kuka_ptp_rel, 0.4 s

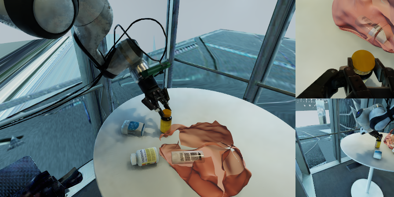R joints -1 44 15 -91 -60 102 -44, 652 -53 113, -5 -75 -66, -100 6 0, 39. Camera 162 -391 544, 64 56 -53, 67 -75 0

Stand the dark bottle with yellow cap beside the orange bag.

PTP_REL {A1 0.23, A2 0.02, A3 -0.24, A4 0.10, A5 0.15, A6 0.06, A7 -0.08}
GRIP(0.0)
